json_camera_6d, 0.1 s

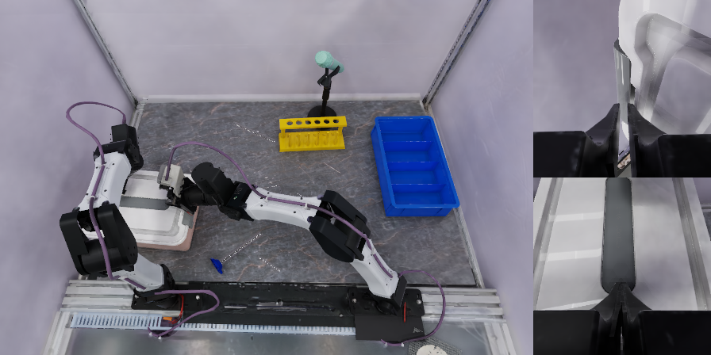R -271 67 888, -95 5 31, 10 -88 46, 0. L -478 49 913, -72 33 61, 69 42 59, 6. Camera 967, -4 -50 -87
{"right": {"position": [-0.271, 0.067, 0.888], "rotation": [-0.299, -0.473, -0.829, 0.102, -0.879, 0.465], "gripper": 0.000}, "left": {"position": [-0.478, 0.049, 0.913], "rotation": [0.063, -0.850, 0.524, 0.692, 0.415, 0.591], "gripper": 0.006}}

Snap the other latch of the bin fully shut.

{"right": {"position": [-0.264, 0.083, 0.907], "rotation": [-0.366, -0.482, -0.796, 0.095, -0.870, 0.483], "gripper": 0.000}, "left": {"position": [-0.486, 0.042, 0.906], "rotation": [0.066, -0.851, 0.522, 0.687, 0.418, 0.595], "gripper": 0.000}}
